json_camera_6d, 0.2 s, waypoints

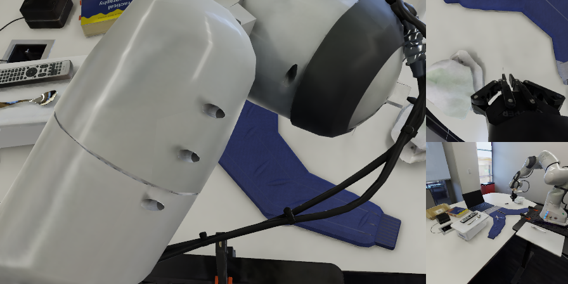R 337 -85 915, 10 52 85, -85 -40 34, 15. Camera 850, -13 -52 -85
{"arm": {"position": [0.337, -0.085, 0.915], "rotation": [-0.514, 0.756, -0.405, -0.852, -0.395, 0.343], "gripper": 0.015}}

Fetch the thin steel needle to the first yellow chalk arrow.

{"arm": {"position": [0.349, -0.074, 0.945], "rotation": [-0.498, 0.770, -0.398, -0.858, -0.374, 0.351], "gripper": 0.015}}
